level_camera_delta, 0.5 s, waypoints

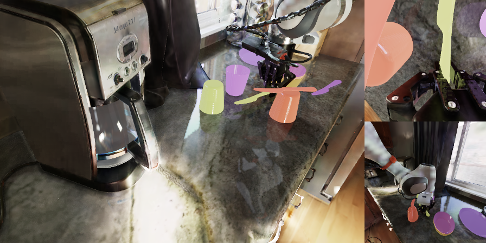R 291 399 691, 2 100 0, -49 1 87, 20. Camera 424, 1 60 80, 100 -1 0

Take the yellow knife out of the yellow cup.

R495511504499502502480
